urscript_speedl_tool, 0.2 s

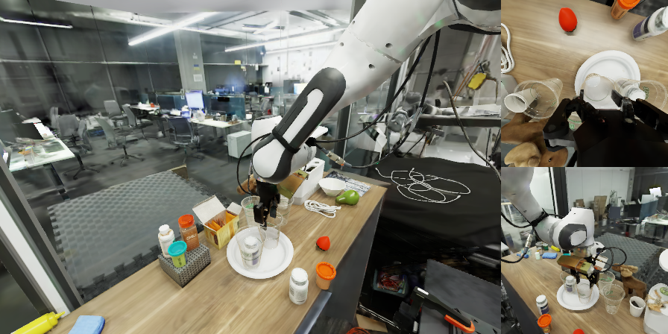R 41 442 553, 1 100 0, -52 0 -86, 62. Camera 541, -2 40 92, 100 5 0

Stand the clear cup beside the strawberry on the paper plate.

speedl(in_tool([-0.002, 0.001, 0.001, 0.00, 0.00, 0.00]), a=5)
rq_move(65)
